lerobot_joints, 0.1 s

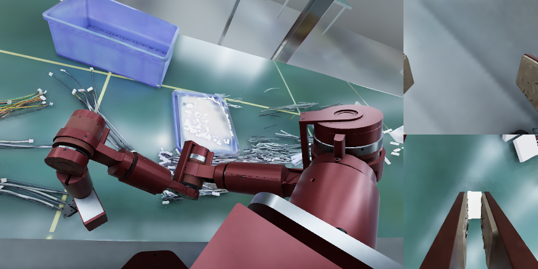R joints 158 -102 -120 -78 15 123 -41, 438 -92 39, 0 0 -100, 98 -20 0, 8. L joints 62 88 -74 -78 8 52 -20, 518 407 -151, 52 0 -85, -1 -100 -1, 74. Base. Head -52 62. Camera 249 -56 654, 20 -61 -77, -72 -62 31
{"right_j1.pos": 158.4, "right_j2.pos": -102.1, "right_j3.pos": -119.7, "right_j4.pos": -78.2, "right_j5.pos": 15.5, "right_j6.pos": 122.7, "right_j7.pos": -40.5, "right_grip.pos": 11, "left_j1.pos": 62.4, "left_j2.pos": 88.3, "left_j3.pos": -73.8, "left_j4.pos": -77.8, "left_j5.pos": 7.6, "left_j6.pos": 51.9, "left_j7.pos": -19.5, "left_grip.pos": 100, "forward.pos": 0.0, "left.pos": 0.0, "turn_left.pos": 0.0, "pan.pos": -52.0, "tilt.pos": 62.0}

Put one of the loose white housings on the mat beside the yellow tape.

{"right_j1.pos": 157.1, "right_j2.pos": -102.3, "right_j3.pos": -119.4, "right_j4.pos": -77.2, "right_j5.pos": 14.4, "right_j6.pos": 120.8, "right_j7.pos": -41.2, "right_grip.pos": 0, "left_j1.pos": 62.4, "left_j2.pos": 88.3, "left_j3.pos": -73.8, "left_j4.pos": -77.8, "left_j5.pos": 7.6, "left_j6.pos": 51.9, "left_j7.pos": -19.5, "left_grip.pos": 100, "forward.pos": 0.0, "left.pos": 0.0, "turn_left.pos": 0.0, "pan.pos": -51.9, "tilt.pos": 61.9}
